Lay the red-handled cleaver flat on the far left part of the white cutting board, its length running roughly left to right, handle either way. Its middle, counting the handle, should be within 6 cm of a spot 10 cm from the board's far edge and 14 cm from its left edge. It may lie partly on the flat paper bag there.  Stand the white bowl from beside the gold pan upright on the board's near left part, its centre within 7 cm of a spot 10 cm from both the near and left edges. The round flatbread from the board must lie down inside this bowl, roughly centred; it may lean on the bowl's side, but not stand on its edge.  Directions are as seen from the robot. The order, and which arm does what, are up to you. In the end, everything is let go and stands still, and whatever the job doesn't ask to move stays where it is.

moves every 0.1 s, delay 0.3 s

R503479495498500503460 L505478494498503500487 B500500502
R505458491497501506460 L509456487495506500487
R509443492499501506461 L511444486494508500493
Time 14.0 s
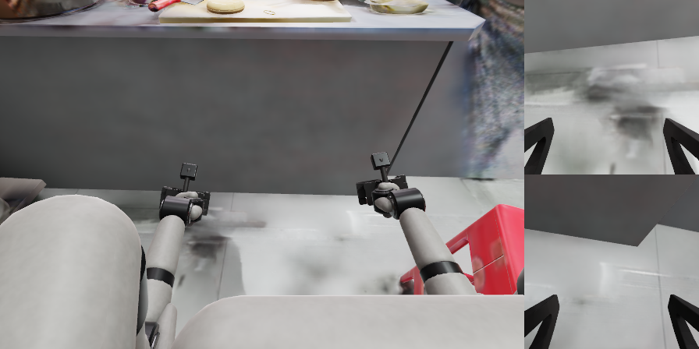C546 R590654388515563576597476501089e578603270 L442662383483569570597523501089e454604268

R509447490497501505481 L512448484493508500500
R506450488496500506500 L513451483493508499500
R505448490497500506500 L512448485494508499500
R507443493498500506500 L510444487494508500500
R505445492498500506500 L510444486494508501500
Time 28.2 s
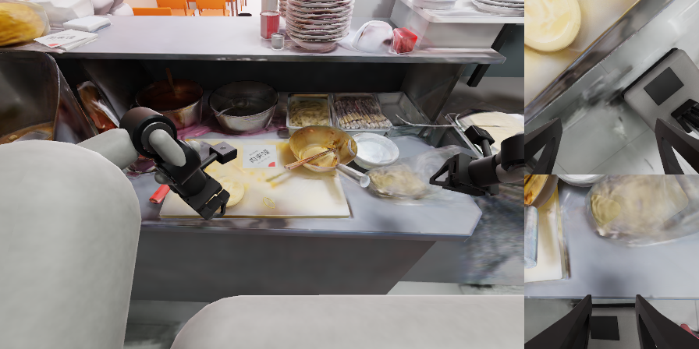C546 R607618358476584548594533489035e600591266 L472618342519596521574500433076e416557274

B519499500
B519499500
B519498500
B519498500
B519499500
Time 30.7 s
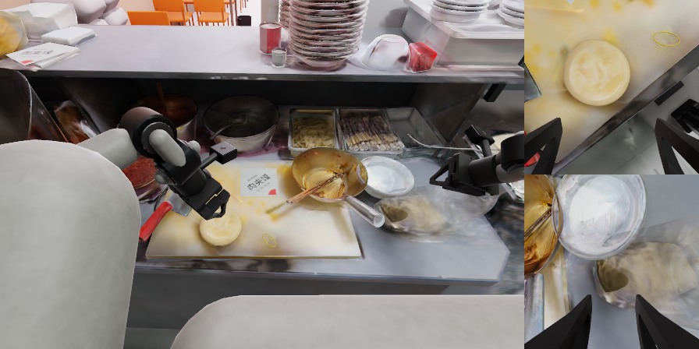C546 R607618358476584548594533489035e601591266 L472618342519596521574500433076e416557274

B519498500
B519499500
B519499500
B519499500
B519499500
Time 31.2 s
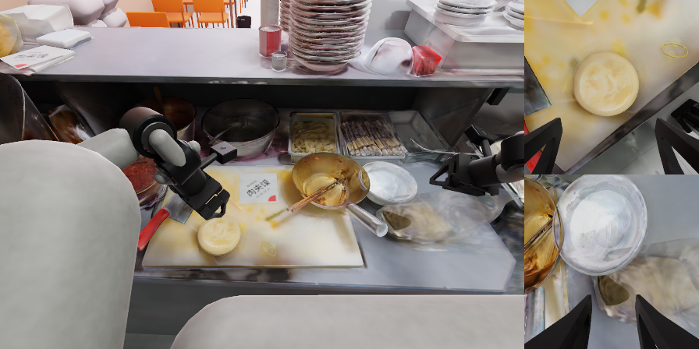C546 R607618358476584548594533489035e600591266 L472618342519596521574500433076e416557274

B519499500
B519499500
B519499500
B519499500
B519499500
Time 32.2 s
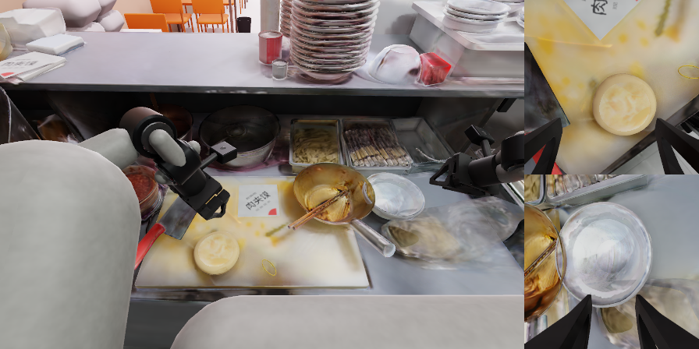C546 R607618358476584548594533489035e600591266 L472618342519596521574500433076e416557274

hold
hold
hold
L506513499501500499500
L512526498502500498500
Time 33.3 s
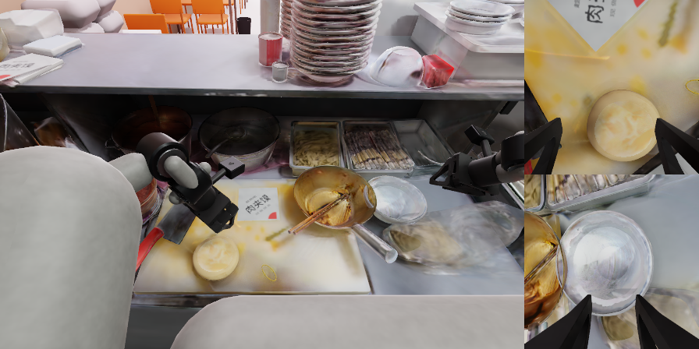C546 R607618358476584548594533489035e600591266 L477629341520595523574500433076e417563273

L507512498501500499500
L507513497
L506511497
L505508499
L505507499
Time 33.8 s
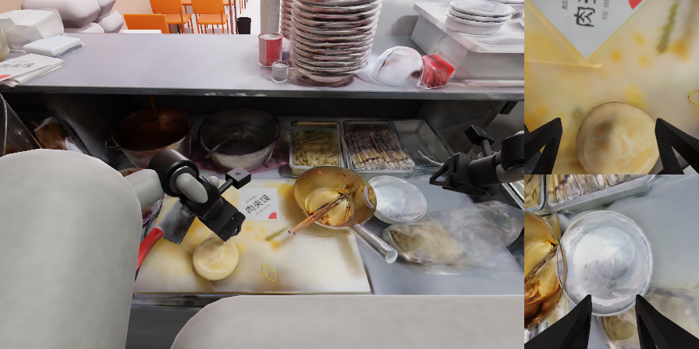C546 R607618358476584548594533489035e600591266 L480635341522594525574501433076e419567273

L504507499501500499500
L504508498
L504507497e503511495
L503504498e503509496
L502501497
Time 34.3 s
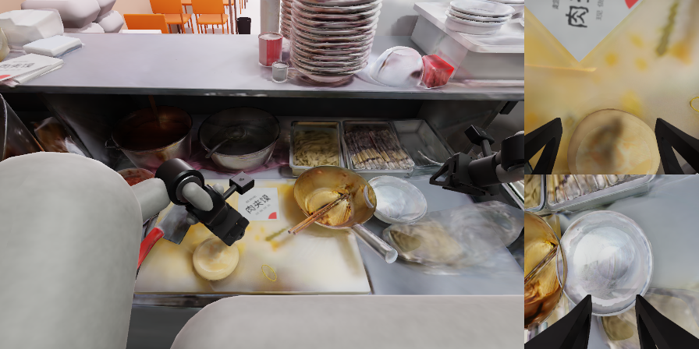C546 R607618358476584548594533489035e600591266 L482639341522594526574501433076e420570273

L502499498
L501499498
L501499498
hold
hold
hold
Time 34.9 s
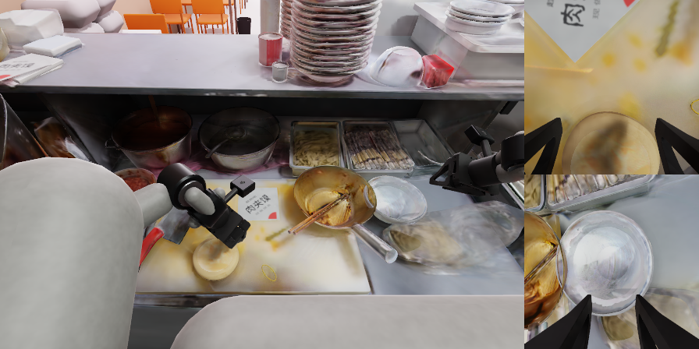C546 R607618358476584548594533489035e600591266 L482640340523594526575501433076e421572272

L504512504500500499478
L508523509500500499478
L506529505499500499489
L505525503
L496515496e501510490
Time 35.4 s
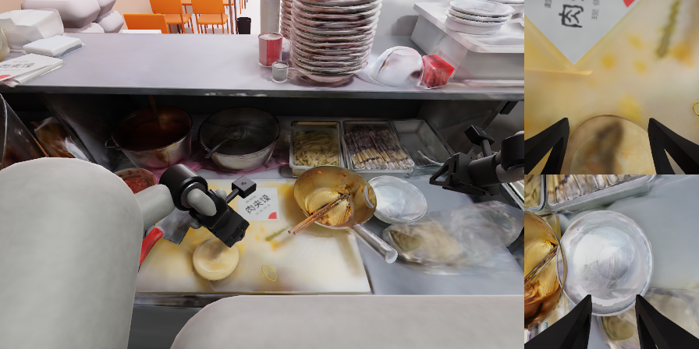C546 R607618358476584548594533489035e600591266 L483646341522594525574500433052e422574271

L491507487e495505483
L486502479
L479502476
L476503473
L477503472
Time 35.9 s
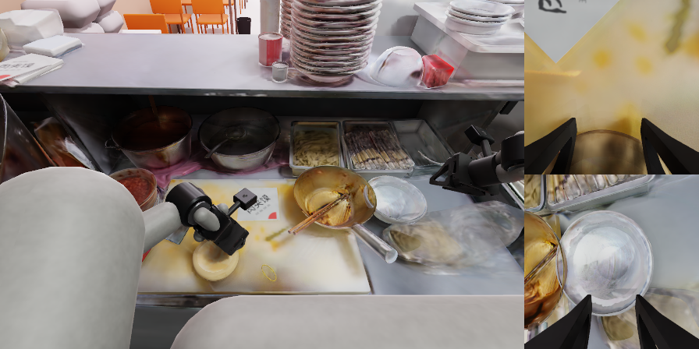C546 R607618358476584548594533489035e600591266 L483652339524593526574500432052e423578269

L477503473
L477503474
L480503479
L483503483
L491501492
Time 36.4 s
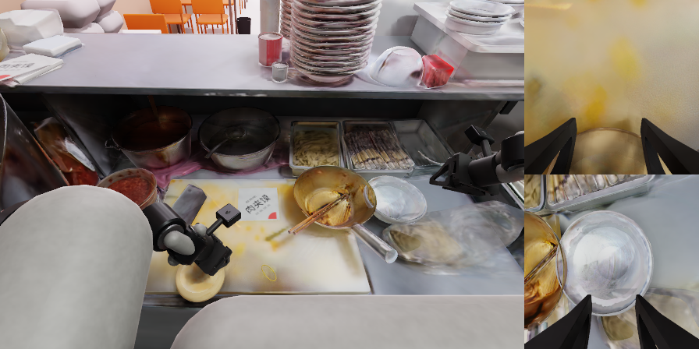C546 R607618358476584548594533489035e600591266 L473652326526593526573499432052e415568260

L497500499
L503496505
L505493509
L507486510
L505481511
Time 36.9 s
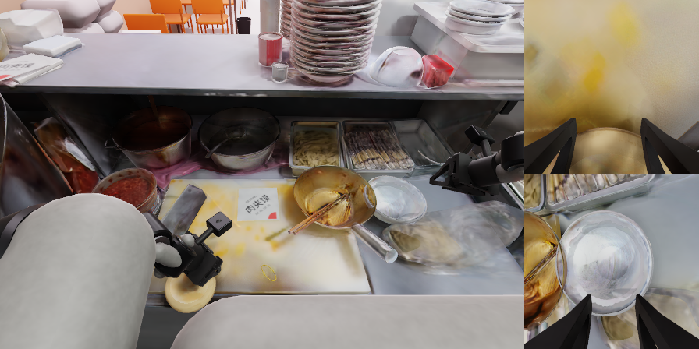C546 R607618358476584548594533489035e600591266 L470652323525594525573499432052e412563259

L495474510501497502500e496479509
L486469511502495502500e493467508
L471478512502494503505
L463489512502492504505
L462496509500491504500
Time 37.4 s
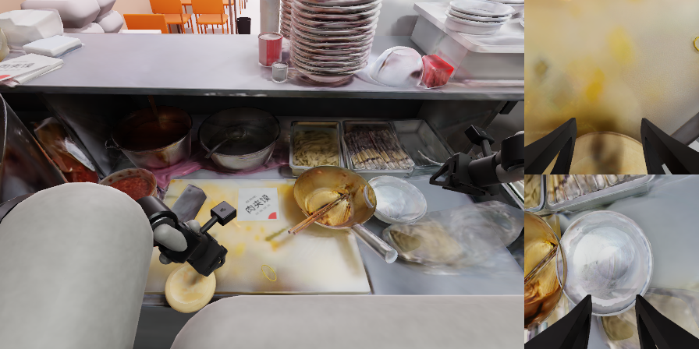C546 R607618358476584548594533489035e600591266 L471643326523594524575498434052e412560261

L462497508500491503500
L461495511501491503500
L462495510500491504500
L464495509500491503500
L465494510501491502500e500481501
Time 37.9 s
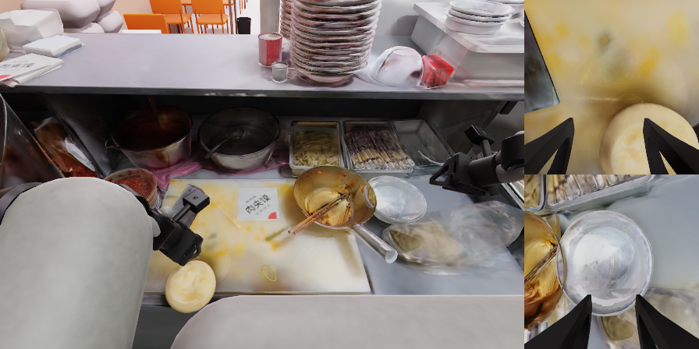C546 R607618358476584548594533489035e600591266 L456641329516595527582502443056e409549261

L466494509500492502500
L480494507500495501500
L484495507501496501500
L483496505501495501500
L481496506501495501500
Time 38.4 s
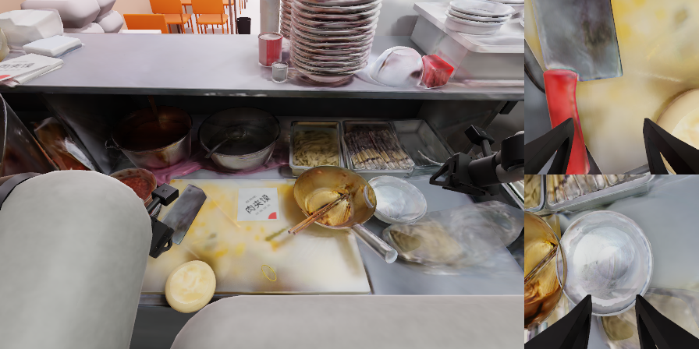C546 R607618358476584548594533489035e600591266 L439640332507596527589506454056e409542261

L485495506501496501500
L489496506501497500500
L491496505501497500500
L491496505501497500500
L490495505501497500500
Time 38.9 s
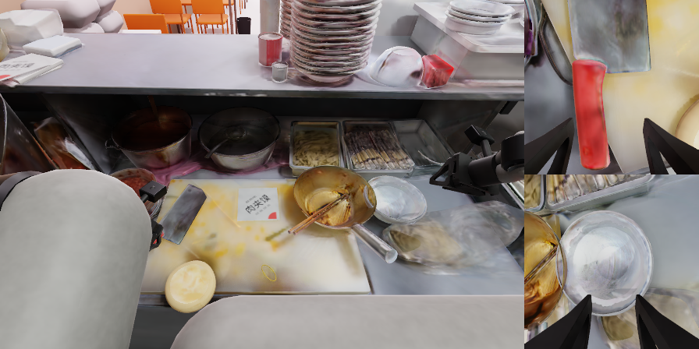C546 R607618358476584548594533489035e600591266 L432640334504596527591508459056e409541261

L490495506501497500500
L492495506501497500500
L495496504
L497497503
L499497503
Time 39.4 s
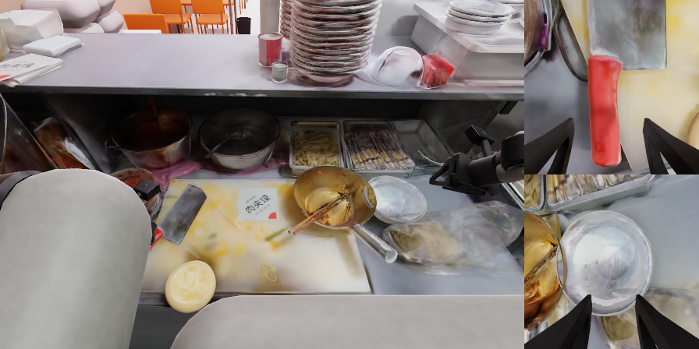C546 R607618358476584548594533489035e600591266 L428639335502596527592508462056e409540261

L499497503
L498497503
L498497503
L499497502
L500497502
L500498501
hold
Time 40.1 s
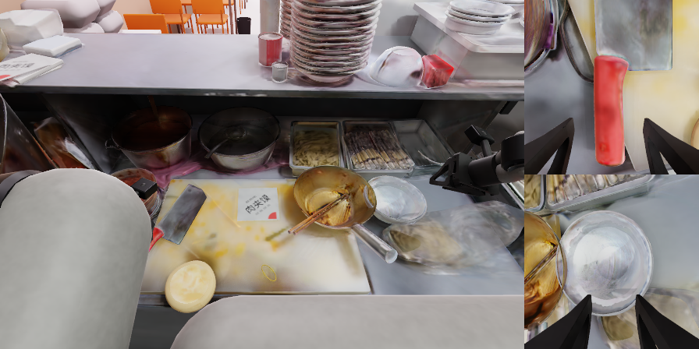C546 R607618358476584548594533489035e600591266 L428639335502596527593508463056e409540261

hold
hold
L501510505
L503521511
L504527509
L506527503
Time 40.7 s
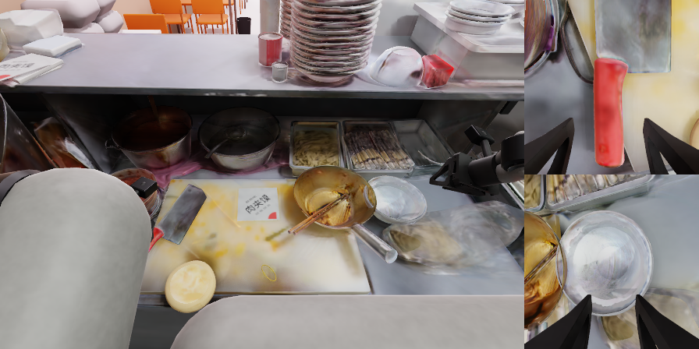C546 R607618358476584548594533489035e600591266 L428639336502596528593508464056e409541262

L503524503
L501523504
L502515501499501500460
L502506498499501500460
L500500498499501501460
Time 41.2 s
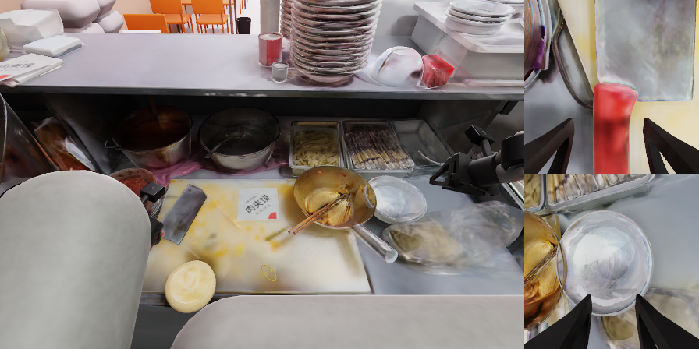C546 R607618358476584548594533489035e600591266 L428651341502596529593509464056e411554264

L499500498499500501463
L499500498499500501463
L499500497499501501463
L499500498
hold
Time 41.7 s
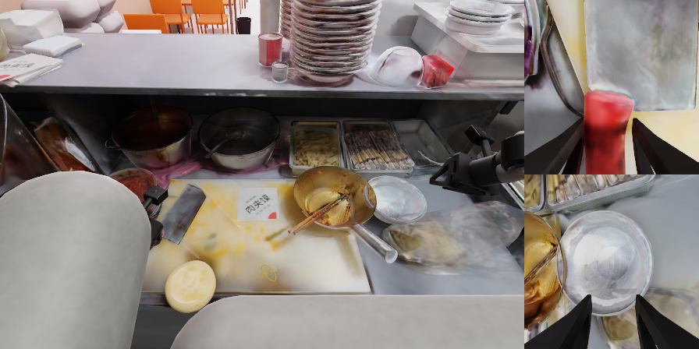C546 R607618358476584548594533489035e600591266 L429653341503596528593508464038e412557264

L500490498
L500480499
L500473501
L498468506
L497478506
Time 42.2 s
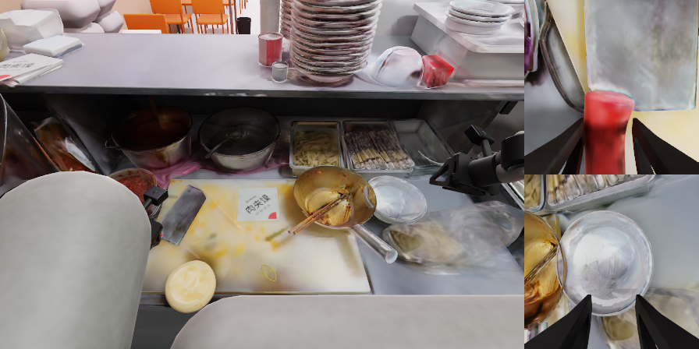C546 R607618358476584548594533489035e600591266 L429652340503596527593508463038e411556264

L498489506
L500495504
L500495504
L500495504
L501495505
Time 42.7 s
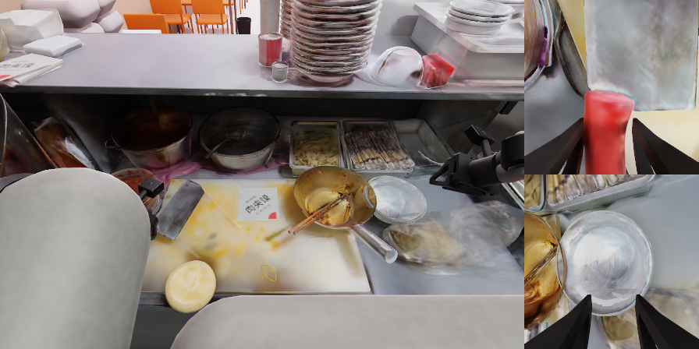C546 R607618358476584548594533489035e600591266 L429644340502596526592508463038e410549263

L501496504
L500496504
L501497502
L501497502
L501498502
L500499501
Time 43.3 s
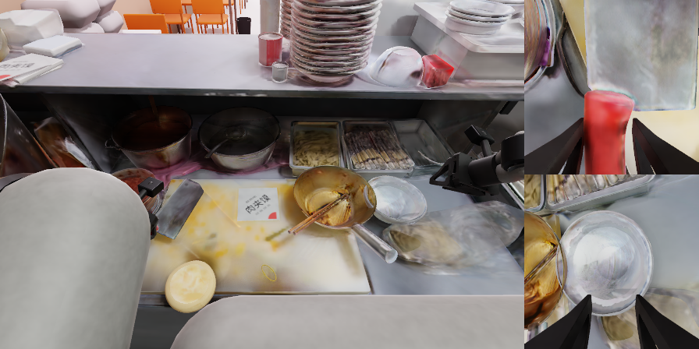C546 R607618358476584548594533489035e600591266 L429644340502596527593508463038e410549264

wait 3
L510499508500507500490
L521499515500514500490
L529499518499518499490
L529499517499518499490
L527500516499518499490
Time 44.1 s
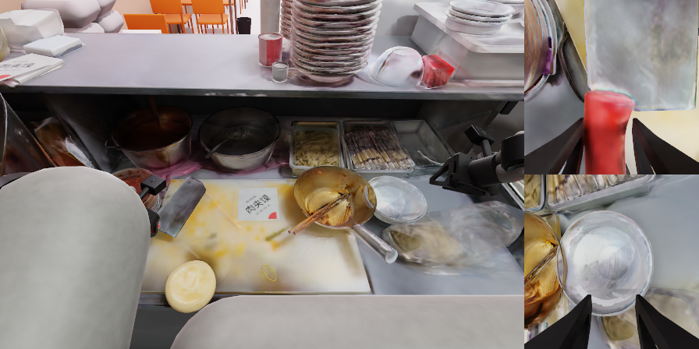C546 R607618358476584548594533489035e600591266 L431643343503596528590510458038e410550264

L525500516499518500490
L521500518499518500490
L520498520499518500490
L516498523500518500490
L514499524500518499490
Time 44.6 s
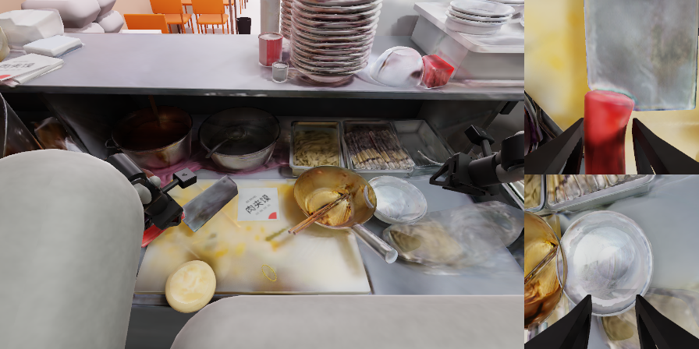C546 R607618358476584548594533489035e600591266 L444644352512596525571509431038e414556270

L509500525500518500490
L507500524500518500490
R503503501500499500500 L507500524499517500490
R505507503500497500500 L507501524499517500490
R510511501498496498500 L507503523499515500490
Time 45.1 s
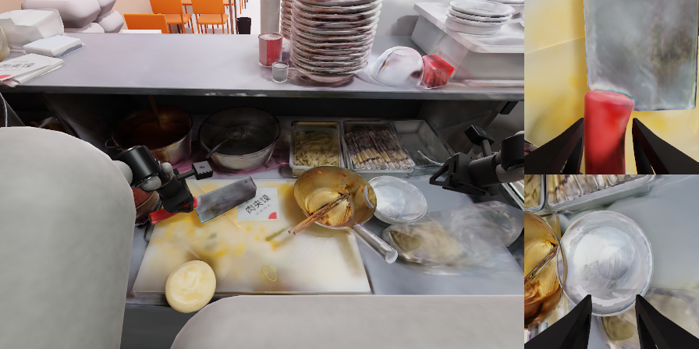C546 R607618358476584548594533489035e601591266 L450644363520596520546509412038e419558278

R513510500498496497500 L507503521499514500490
R511508501498495498500 L505508513499508500490
R512508501498495498500 L503513506
R513508502499496497500 L502518499
R513504505500496497500e519470501 L501519497
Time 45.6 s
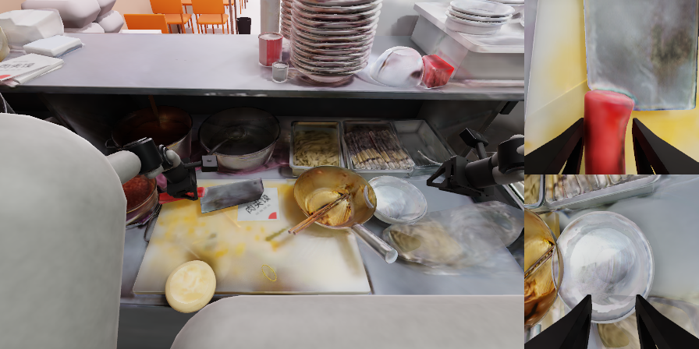C546 R608622360472584547594534495035e608584264 L452647375524596515521510403038e426562286

R511505504499495498500e517469503 L501511497499500500520
R513504502499495498500 L500503499500500500520
R513502505500496498500 L499501499500500501518
R512504504500496498500 L500503497
R511504504500496498500 L497493495
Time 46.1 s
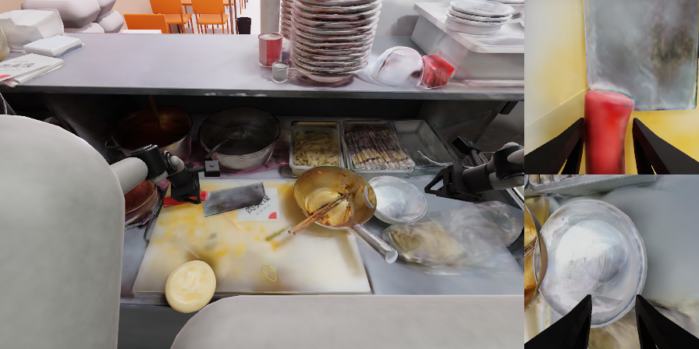C546 R611629362468585542594534503035e615574265 L453652376525596514521509403054e429565288

R511502503500496498500 L495485494
R510499503500497498500 L492482495
R509497502 L492491495
R507498502 L496495493
R507500501500498499500 L498495491
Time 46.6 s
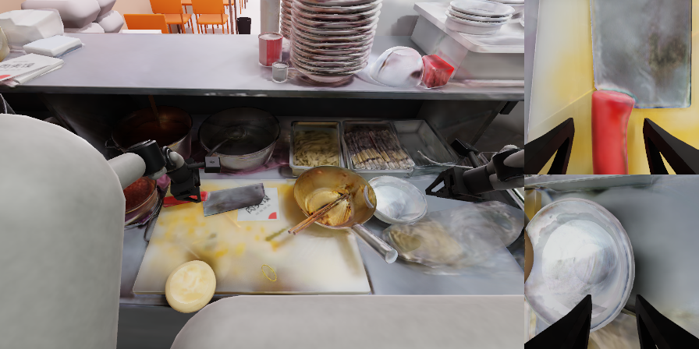C546 R613633363466585539594533509035e617569267 L452646377524596516520511403056e427563287

R506500500 L497494491
R507499500 L495494493
R508498501500499498500 L496496493
R507499500 L498497492497500500500
R507498501500499499500 L498497491497500500500
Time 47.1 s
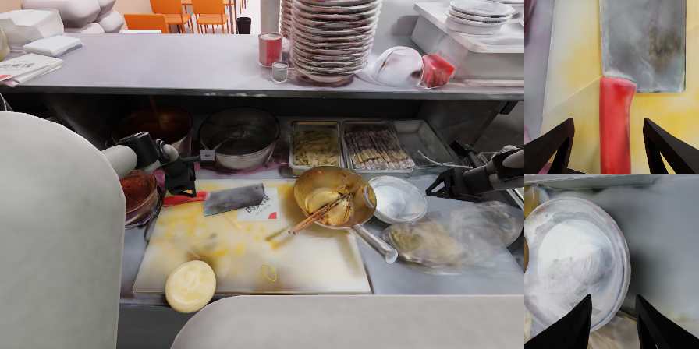C546 R614634364465585539594534511035e617567269 L451642377524596517520512403056e425559286

R506498501 L498498492497499500500
R505498500 L498500493497499500500
R504497500 L499503493497500499500
R504497500 L500504493497500499500
R504498500 L500504493497500500500
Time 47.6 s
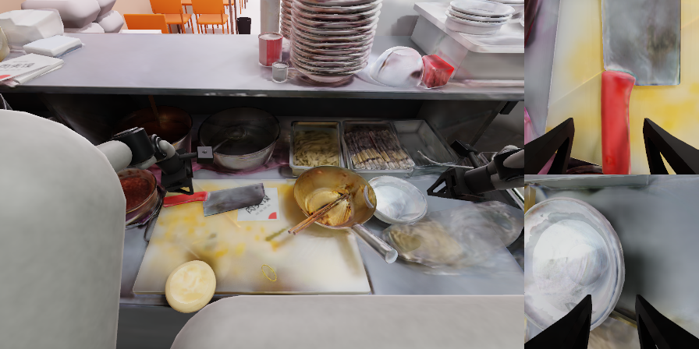C546 R615634364465586538594533512035e617566270 L450639376524596517520512403056e424557285

R504498500 L500503494497500500500
R503498499 L500503495
R502498499 L500501497
R501498500 L499501498
hold
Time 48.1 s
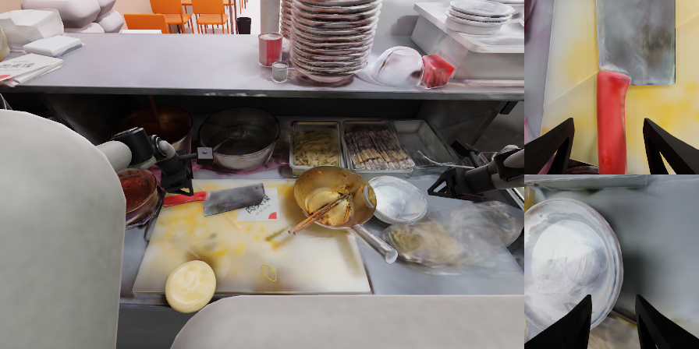C546 R616634364466586538594533512035e617566270 L451640375524596515519510402056e423557285

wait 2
R496509506 L500497488497494495500
R493520512 L501494477495488490500
R487524514 L499493474495486489500
R480521513 L495492476496485490500
R483518513 L496491476496485490500
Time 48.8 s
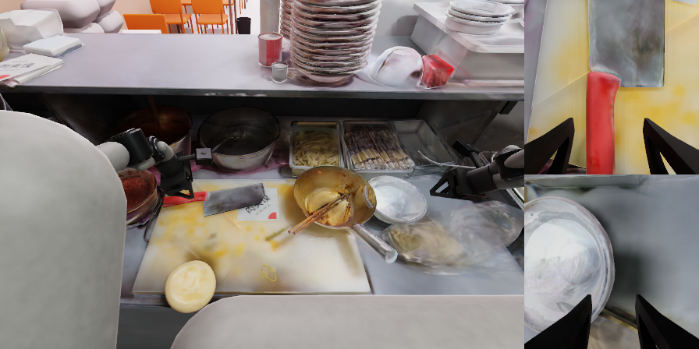C546 R618638366468587538595530511035e615567272 L452639369531594511528502404056e421556282

R484520511 L497492475495485490500
R489513507500499502464 L496493475495485490500
R494503505500499502464 L496492475495486490500
R499499504500500501479 L496493475495486491500
R501502502500500499494 L496493476496485491500
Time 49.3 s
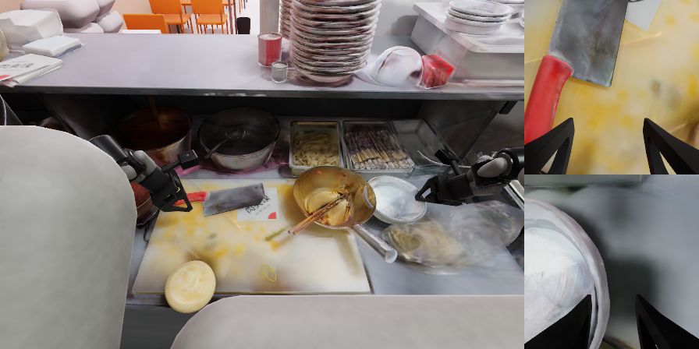C546 R613647370467586537594531512020e611570277 L452636355548587512550484415056e414550273

R498504500500500500495 L497494477496485490500
R497506499 L496495477496486490500
R497506498 L496497475495486490500
R497506498 L496497476495486490500
R496505498 L496497477495486490500
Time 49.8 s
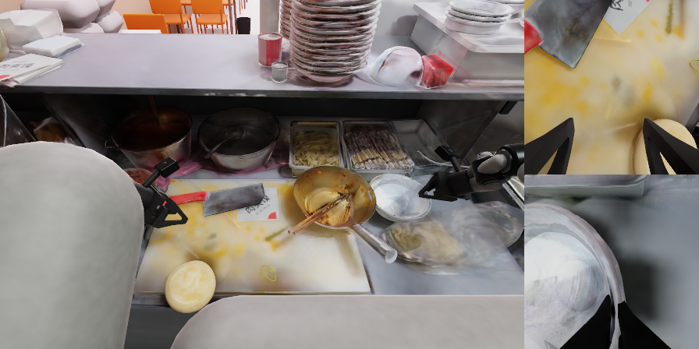C546 R614645372466586539594532513004e610569279 L452632342561578517565463433056e410541265

R496505498 L496498478495486491500
R504499501 L495500476495485491500
R513493503 L495500475496485490500
R512477502 L494502474495486490500
R507464502 L494502475495486490500
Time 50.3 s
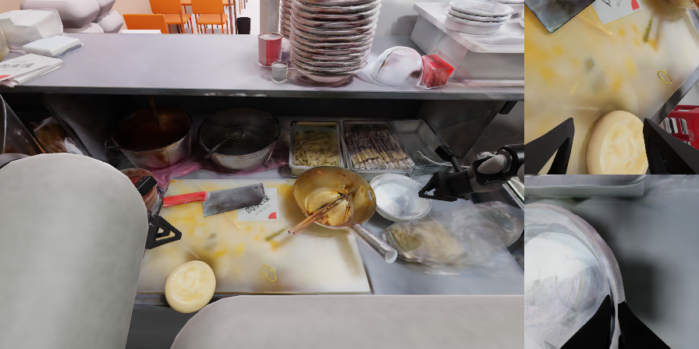C546 R614645372465585539594533513004e610569279 L451632329571566525569443456056e410532259

R501456500 L496503476495486489500
R503452499501500499496 L496504476495486489500
R503469498 L497502486498492494500
R498472494501497501496 L495503488498493495500
R492467490500495502496 L494503487497490492500
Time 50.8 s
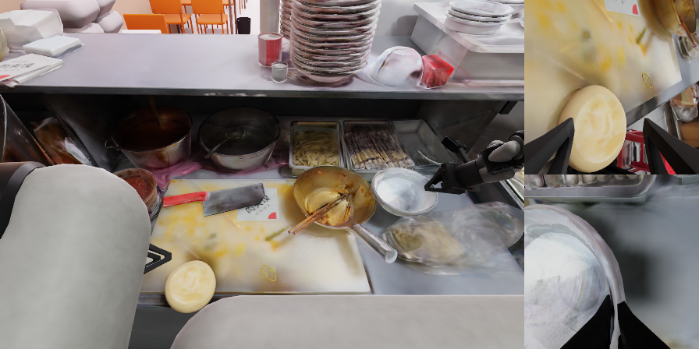C546 R615635371465586537594533513004e612565278 L449634317574556537566428479056e410527256

R493467491500496501496 L494505484496491494500
R494466492501496501496 L495506483497491494500
R489464488501495502496 L495504485498489492500
R491472488500496502496 L494505485497491494500
R499484494 L494507482495490493500
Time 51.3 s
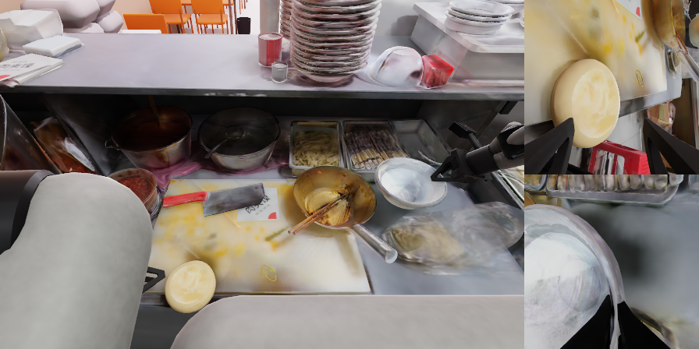C546 R610621368460585535592535519004e617560273 L447636309574549546557418495056e410528255

R502493497 L493505483496488491500
R500494499 L495505485497492494500
R500492500 L497507488497492494500
R500492500 L497507495498490493500
R501494501 L498509492497491494500
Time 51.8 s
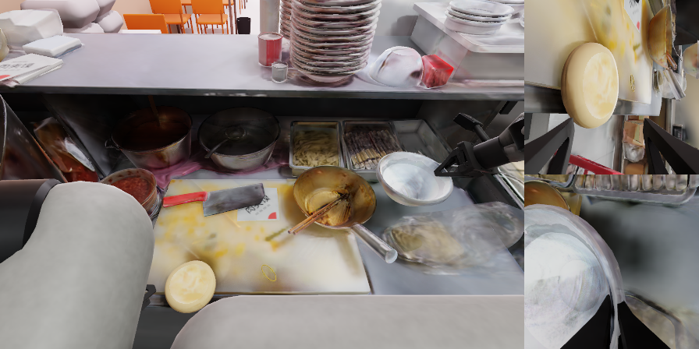C546 R608616365458584533590537521004e619557271 L445640300572543554545411510056e410530254

R501496501 L502509494497493494500
R500497500 L501507500498495496500
R500497501 L502507501498496496500
R500497501e501492501 L502506503499496496500
R500498501e501492501 L502507503499495496500
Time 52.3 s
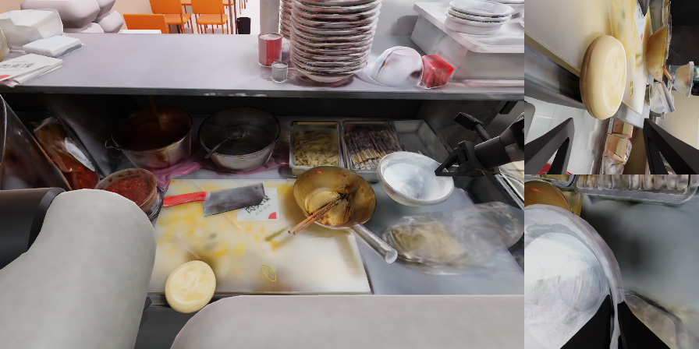C546 R608615364457584533590537521004e620556270 L443644296568539563533408521056e410535254

R503498501 L502507502499495496500
R503499500 L502504502499497498500
L501501502
L500499502
L500499502
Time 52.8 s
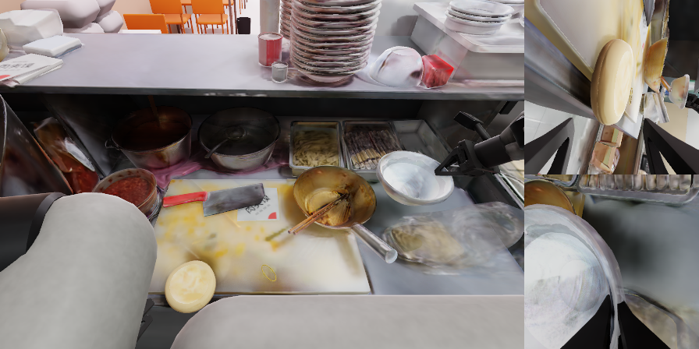C546 R608614364457584533590537522004e620555270 L444647296565536567525407526056e409539254

L500499502
L501499502
hold
hold
hold
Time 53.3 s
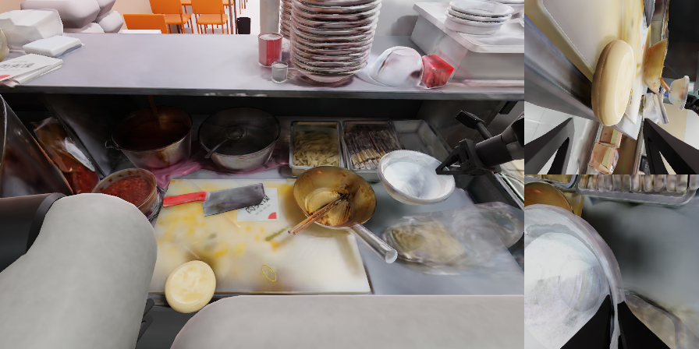C546 R608614364457584533590537522004e620555270 L444647297565536567525407525056e409539254

hold
R485499499500498500496 L508501504
R470499498500495500496 L517503508
R468499498500494501496 L516502508
R468500499500495502496 L512503510
R462500498500495502496 L510504512
R463499498501495503496 L508502511
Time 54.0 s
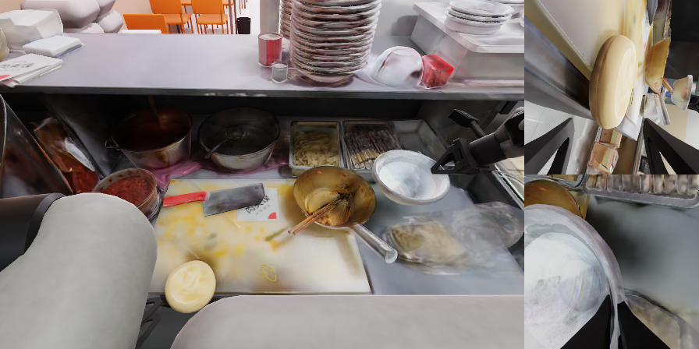C546 R604613364458585533590535525004e620555270 L448648298565536567525407527056e409540254

R464500498501495503496 L508502509
R463501498500494501496e496505505 L507503509
R465498499501494502496e497501505 L506501508
R465495500502495503496 L506501509
R464492503503495502496 L506502510
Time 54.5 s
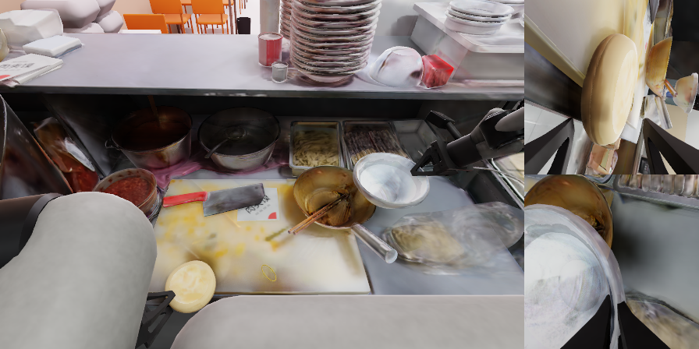C546 R591614363456585529589535530004e618559271 L453650302565536566525407527056e409544254

R464494501502494502496 L505500509
R463495500501494502496 L502500504501500500460
R461495499501494502496e493503510 L500500501501500500460
R464493500502495503496e495499509 L499500501501500500473
R465492501502495502496 L498500500501500500490
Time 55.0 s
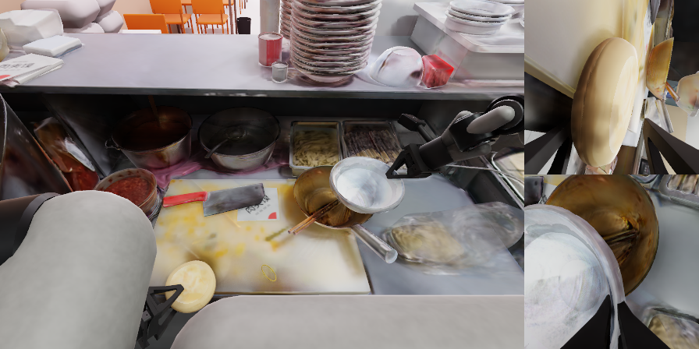C546 R576615362454585526586535538004e616562274 L456652305565536567525407526041e410546254

R463492503503494501496 L498501500500500500490
R464492500502494503496 L497501500500500501490
R464494499501494502496 L497501500
R463494500501494501496e490502513 L497501499
R464494500502495503496e492498512 L497501499
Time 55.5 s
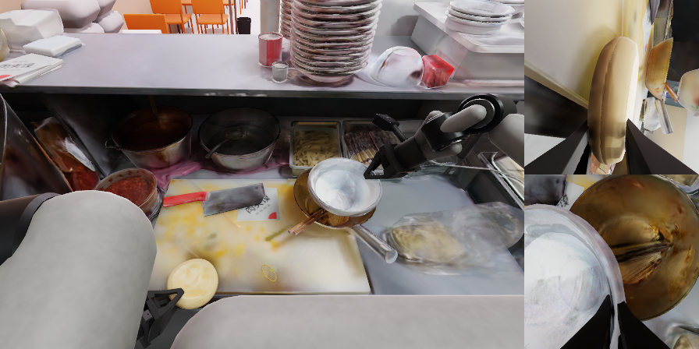C546 R562614361450584523582536544004e613563277 L456652306565536567524407526025e410547255

R467493502502496503496 L497501499
R465493502502495501496 L497501499
R465493500502494502496 L498501499
R464495498501494502496 L498492500
R462497499502494501496e486501514 L498483500
